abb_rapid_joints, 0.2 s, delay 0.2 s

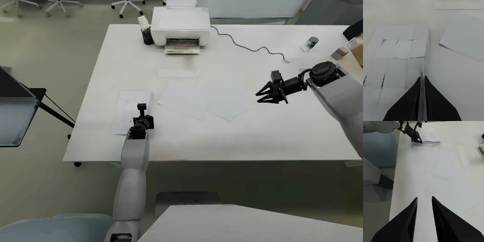R joints -17 -55 20 95 -13 -17 77, 541 -292 255, 6 71 -70, 100 -9 -1, 31. L joints -9 3 0 -98 4 42 -3, 561 249 32, 73 4 -69, 4 -100 -2, 10. Torso joints -221. Base. Head 0 63. Camera 164 60 786, 45 -1 -89, -1 -100 1
T_ROB_R: MoveAbsJ [-16.7,-55.4,20.0,95.2,-13.4,-16.5,77.2], vmax, fine, tool0;
T_ROB_R: g_MoveTo 31.3;
T_ROB_L: MoveAbsJ [-8.8,3.0,0.5,-97.5,3.7,42.1,-2.7], vmax, fine, tool0;
T_ROB_L: g_MoveTo 10.0;
Set_torso [-220.6];
Set_base [0.0,0.0,0.0];
Set_head [0.0,63.2];

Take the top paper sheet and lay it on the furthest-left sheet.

T_ROB_R: g_MoveTo 32.4;
T_ROB_L: MoveAbsJ [-8.9,2.9,0.3,-96.5,4.2,42.6,-2.1], vmax, fine, tool0;
T_ROB_L: g_MoveTo 24.1;
